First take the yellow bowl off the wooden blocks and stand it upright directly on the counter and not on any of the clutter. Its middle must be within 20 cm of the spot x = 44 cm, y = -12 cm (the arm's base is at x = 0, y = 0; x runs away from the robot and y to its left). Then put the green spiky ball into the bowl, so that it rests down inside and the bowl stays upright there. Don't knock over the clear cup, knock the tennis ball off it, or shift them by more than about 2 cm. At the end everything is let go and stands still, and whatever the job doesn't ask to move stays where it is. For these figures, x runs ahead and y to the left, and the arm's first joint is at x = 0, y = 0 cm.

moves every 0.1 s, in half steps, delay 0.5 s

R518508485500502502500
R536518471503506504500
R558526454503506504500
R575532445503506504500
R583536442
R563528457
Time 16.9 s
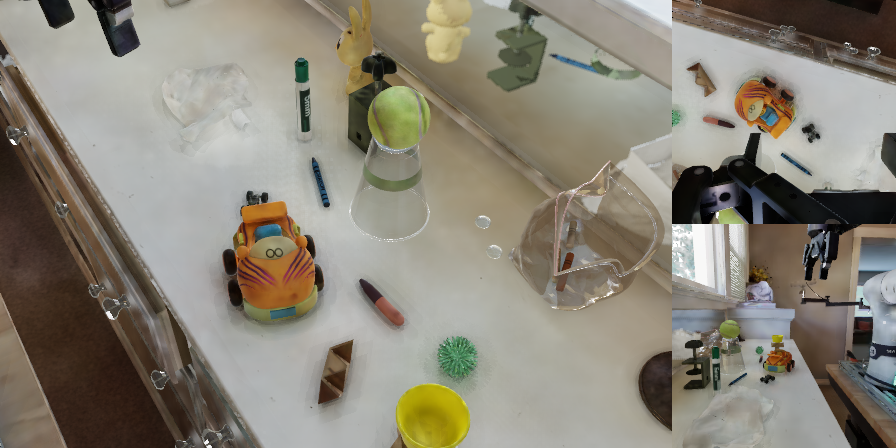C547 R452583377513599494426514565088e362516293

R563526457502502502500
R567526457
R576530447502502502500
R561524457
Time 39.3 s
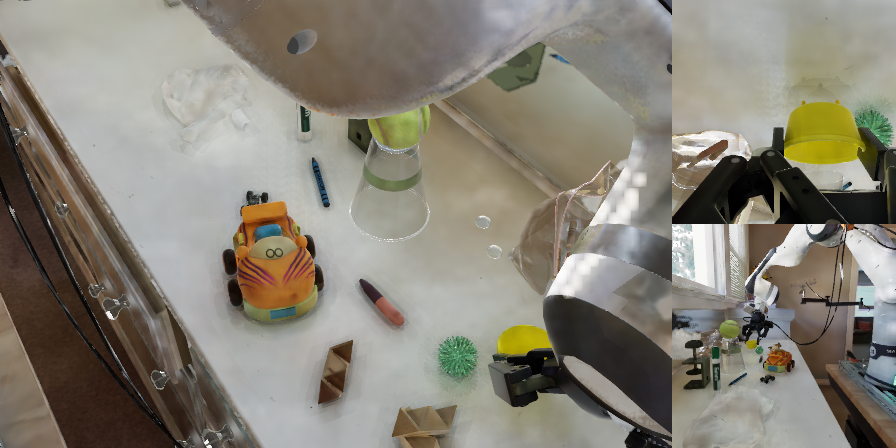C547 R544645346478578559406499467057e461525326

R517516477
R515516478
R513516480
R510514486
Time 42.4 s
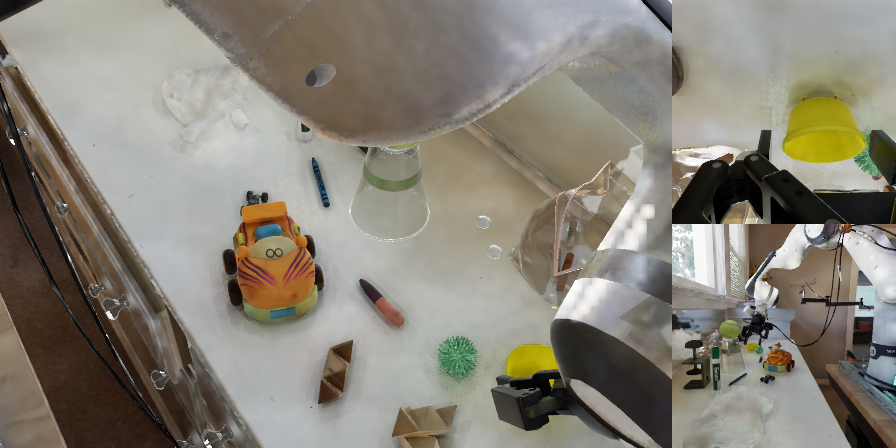C547 R546647343480579558406502465074e462526325

R439482514468496484500
R443496512472498486500
R452504503474498487500
R458506502476498487500
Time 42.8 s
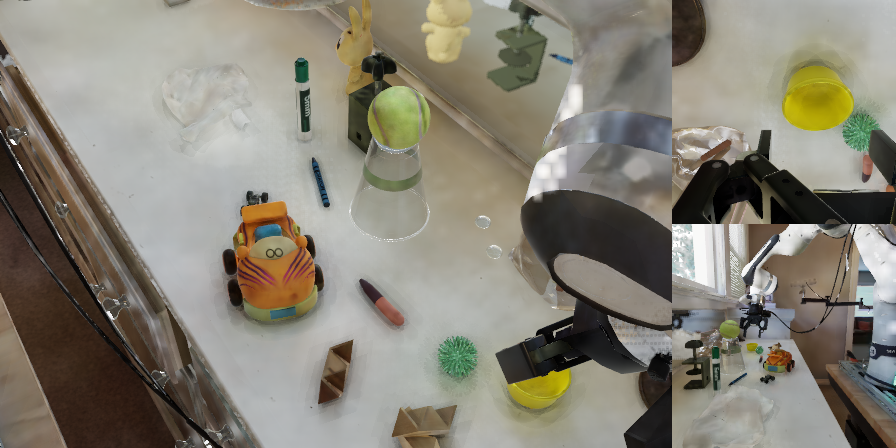C547 R546636343485591538409502459074e452517329

R465504507480500489500
R475500505485500490500
R482502504487500492500
R488504502489502491500
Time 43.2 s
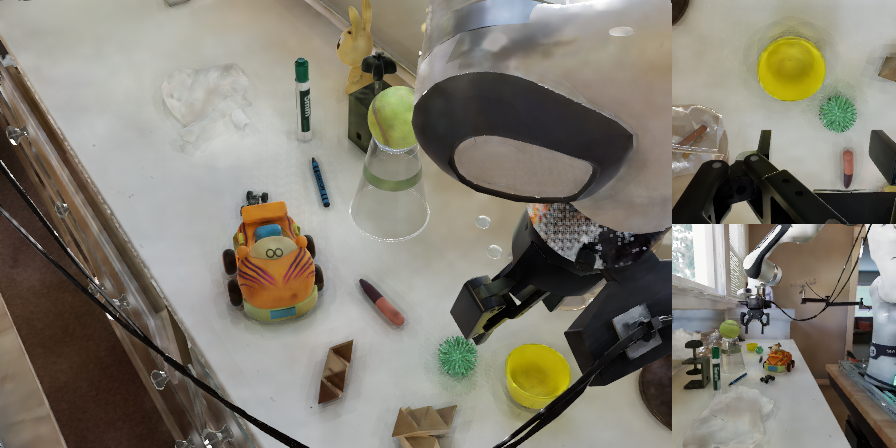C547 R536633347492598517411501454074e438509331

R490506501489502491500
R490508503489500491500
R490508503487500492500
R495504505491502493500
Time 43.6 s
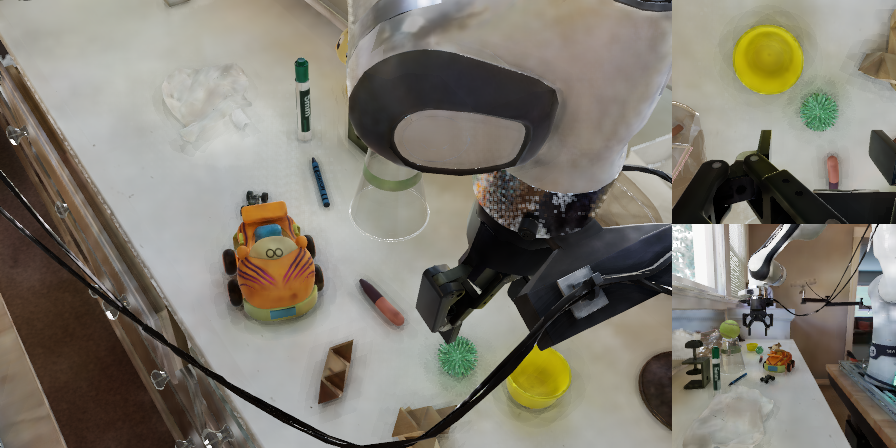C547 R532633348496599509412500453074e433506331

R501500504495502495500
R504498501
R508496497
R508496497
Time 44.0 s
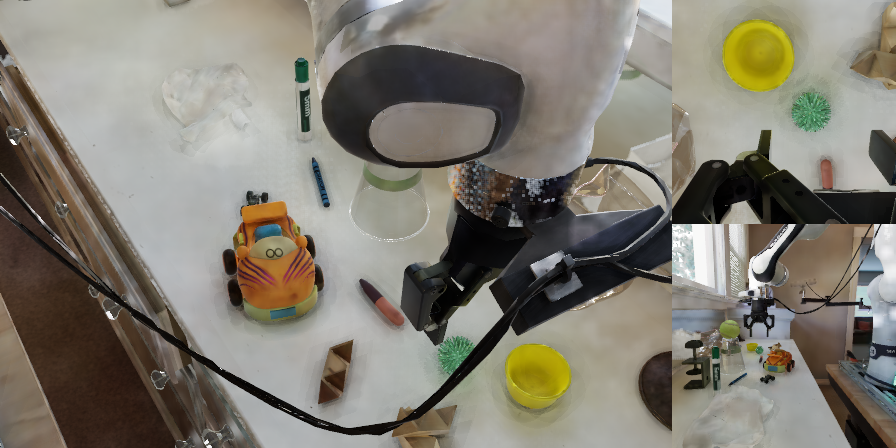C547 R529635348499600502413500451074e431505331

R508498499
R506498499
R504500501
hold
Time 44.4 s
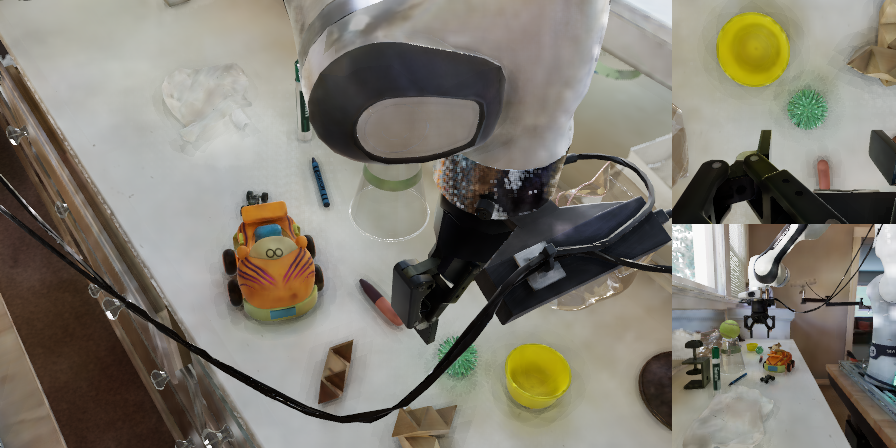C547 R528636349500600501413500451074e430505331

hold
hold
hold
R502524498
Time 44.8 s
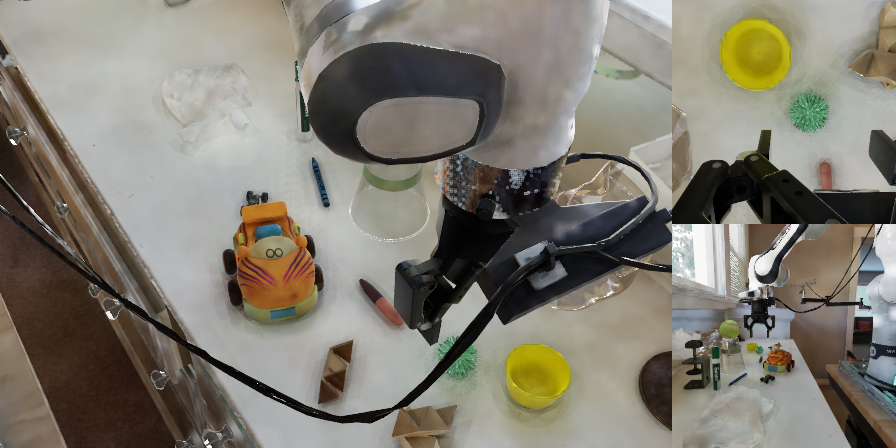C547 R529635348501600500412501452074e430505331

R502542498
R504556499
R506550499
R508550503
R509544505
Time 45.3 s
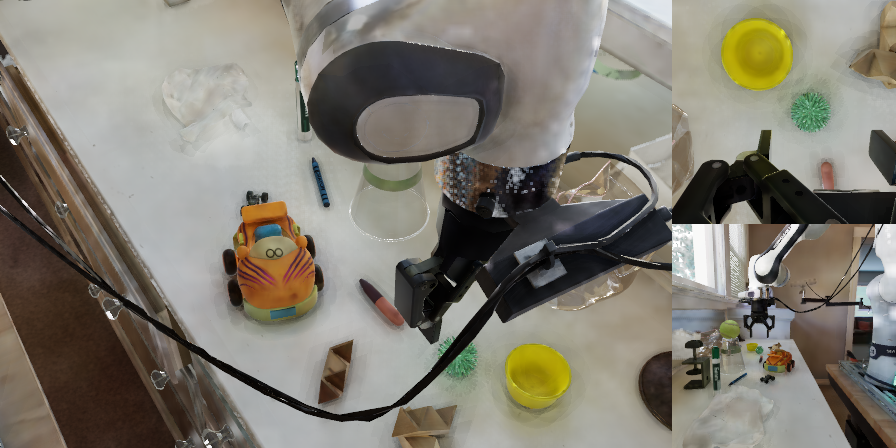C547 R529635348501600500412501452074e431505331

R509540507
R507538507
R507534509
R507534509
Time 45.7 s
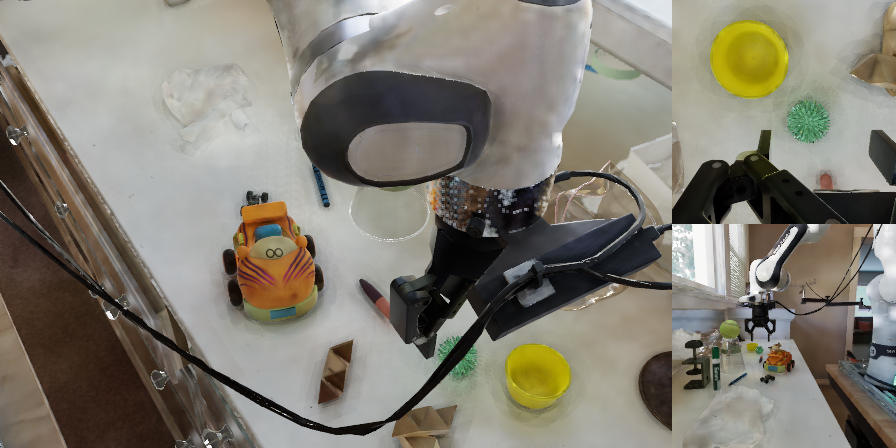C547 R528641347502600499412501452074e433506333

R507532509
R507532507
R507528507
R507522507
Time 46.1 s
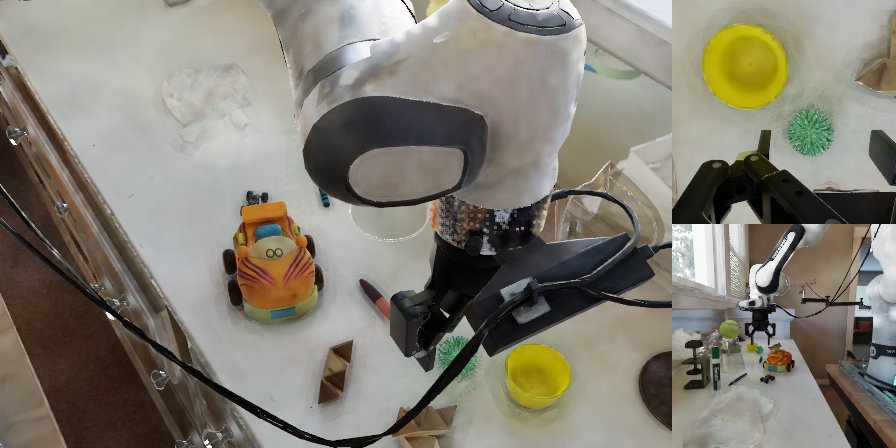C547 R529645347502600498412501453074e435508334

R507516507
R507514507
R507512507
R509512505
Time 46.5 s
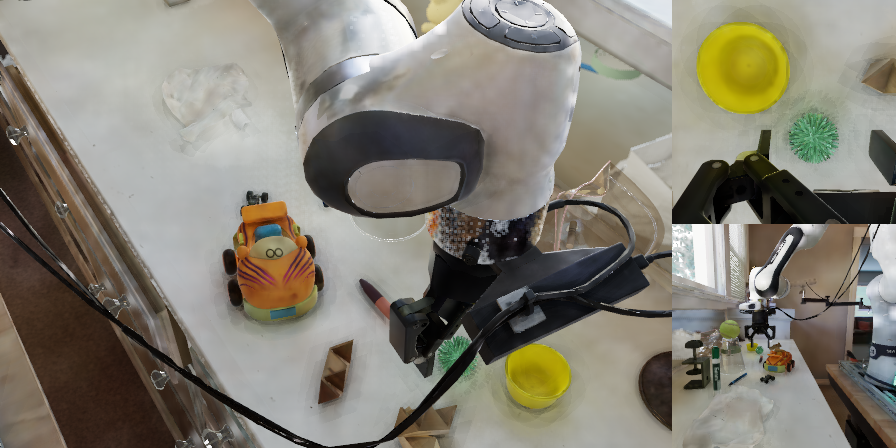C547 R529648347502600498411501453074e437508335

R508508501
R508504501
R508500501
R504498501
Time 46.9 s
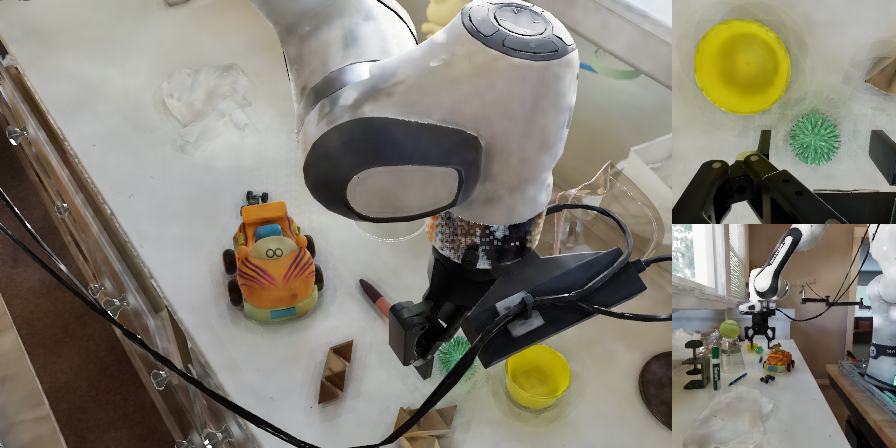C547 R528649348502600500412501453074e438509335

hold
hold
hold
hold
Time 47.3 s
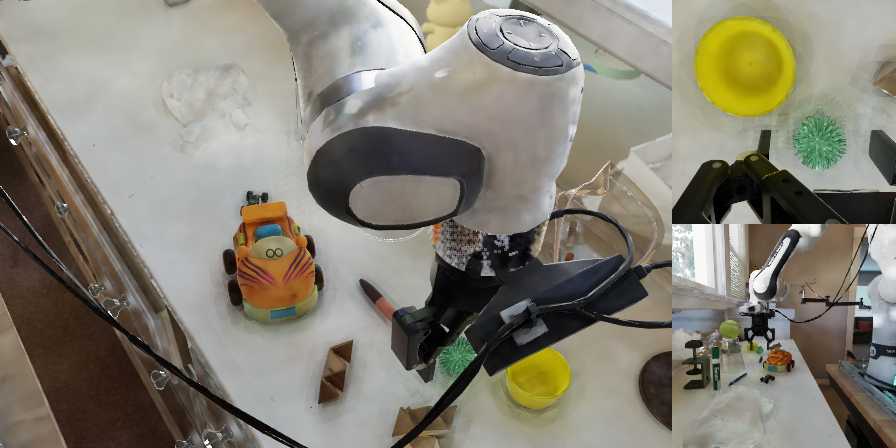C547 R529650348501600500412501452074e439510336

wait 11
R498498500500500500460
R500498500500500500460
R500498500500500500460
R500498500500500500460
R500498500500500500460
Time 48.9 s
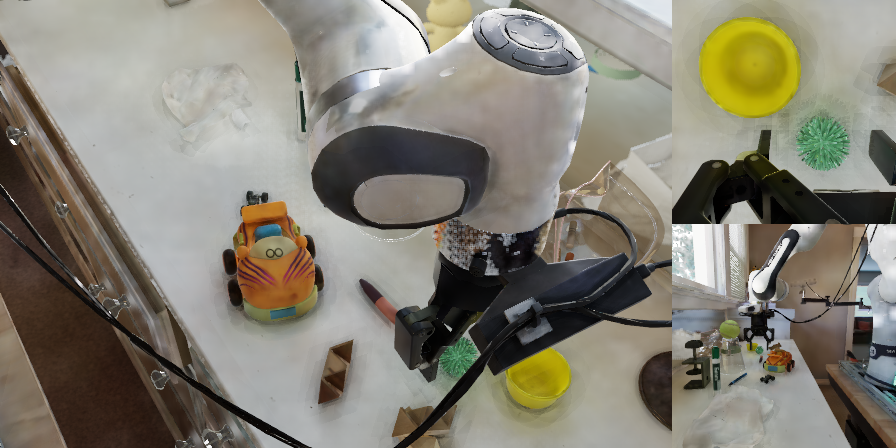C547 R530650348501600500412501452074e439510336

R500498500500500500460
R500498500500500500469
R500498500500500500471
R500498500500500500471
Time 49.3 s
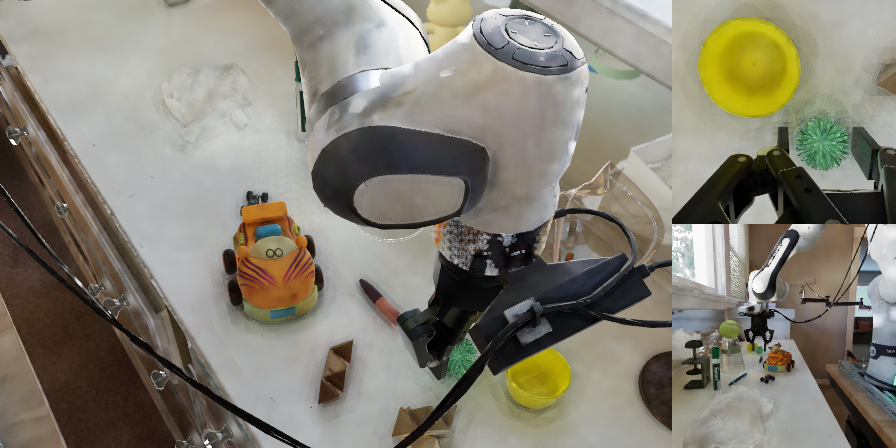C547 R530650348501600500412501452046e439510336

R500500500500500500471
hold
hold
hold
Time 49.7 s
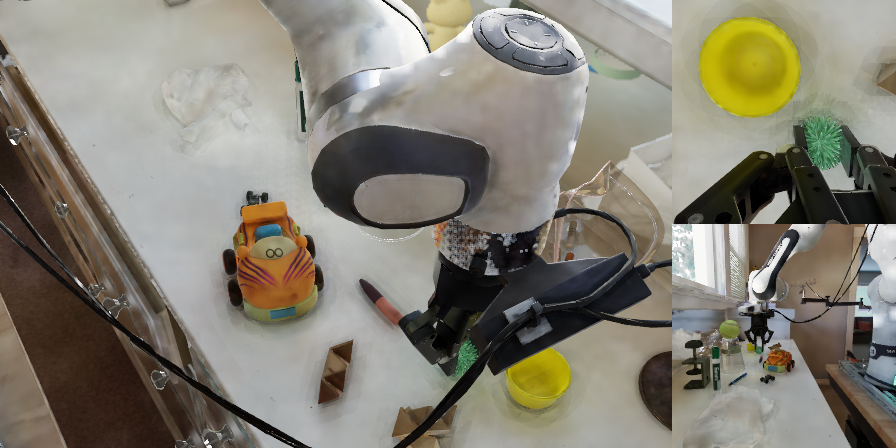C547 R530650348501600500412501452029e439510336

hold
R500478500
R500458500
R507422495
R517394490
R543404478
R565428471
R566460469
R566504469494500501490
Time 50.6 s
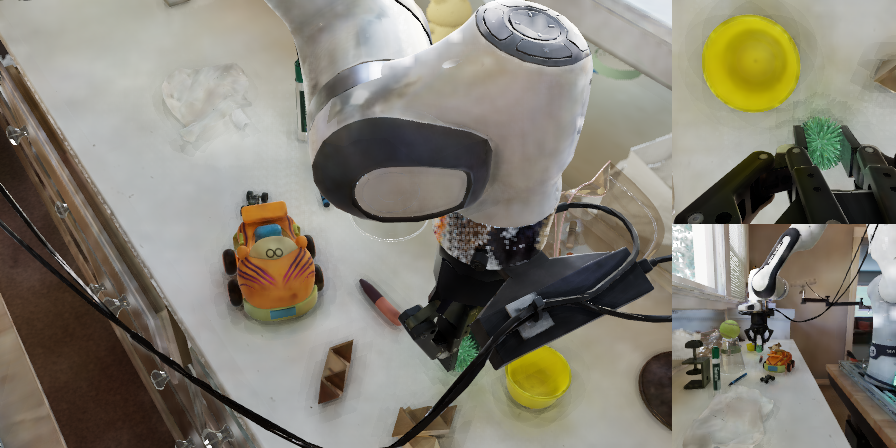C547 R530646349500600501413501452029e437509334

R563534471494498501490
R559552476494498503490
R554554483
R547546490
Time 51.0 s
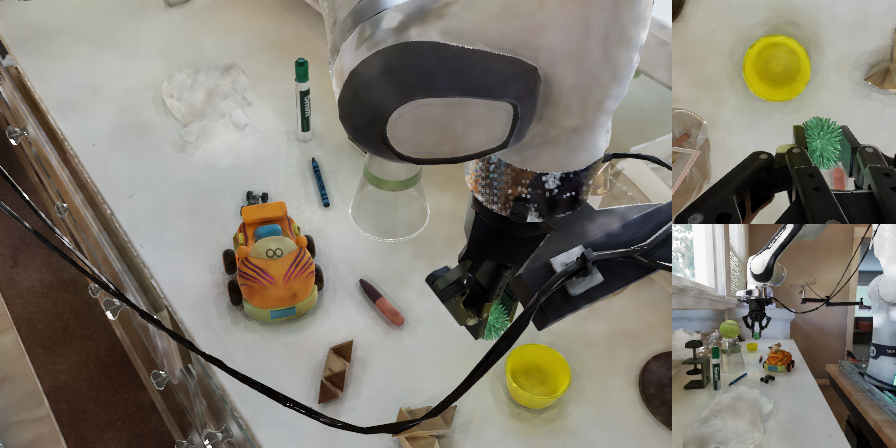C547 R536631346501600503412503453029e434507332

R538542495
R528538498
R520536499
R518534502
